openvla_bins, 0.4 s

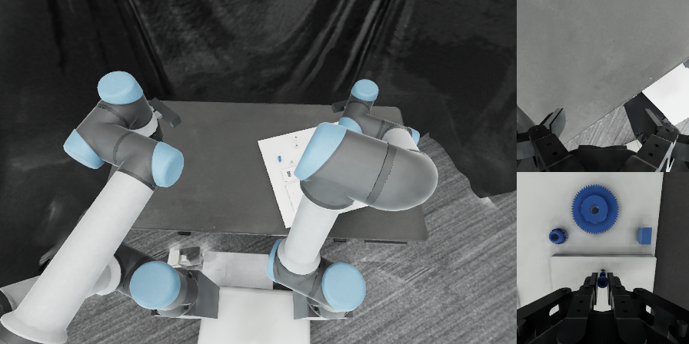R 327 -115 1153, 1 46 89, 96 -24 11, 11. L -276 -41 855, 1 45 89, 75 58 -30, 85. Camera 1046, -2 -46 -89

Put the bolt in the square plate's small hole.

118 137 124 124 128 128 1 128 128 128 128 128 128 255
